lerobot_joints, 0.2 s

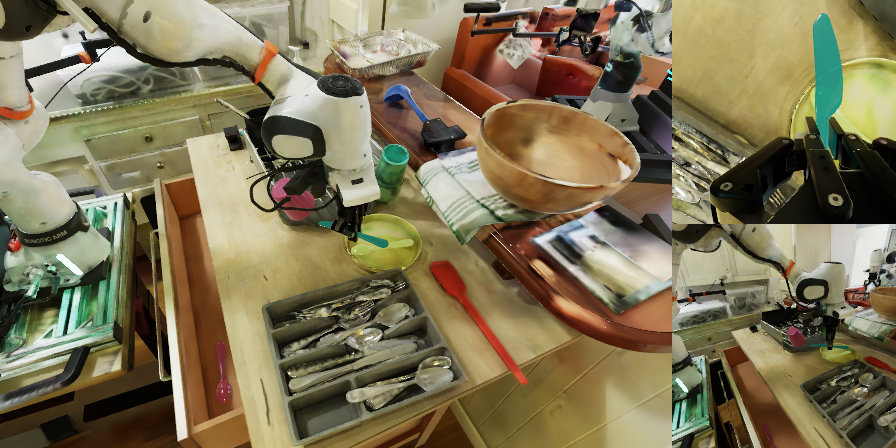R joints -18 28 -7 -103 10 137 20, 624 -264 91, 11 2 -99, 77 63 10, 12. Camera 402 -756 655, 24 67 -70, 94 -34 0
{"j1.pos": -17.7, "j2.pos": 28.2, "j3.pos": -7.0, "j4.pos": -103.1, "j5.pos": 10.0, "j6.pos": 137.0, "j7.pos": 20.1, "grip.pos": 14}

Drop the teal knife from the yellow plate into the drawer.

{"j1.pos": -19.3, "j2.pos": 22.5, "j3.pos": -7.7, "j4.pos": -111.3, "j5.pos": 12.1, "j6.pos": 139.3, "j7.pos": 21.0, "grip.pos": 0}
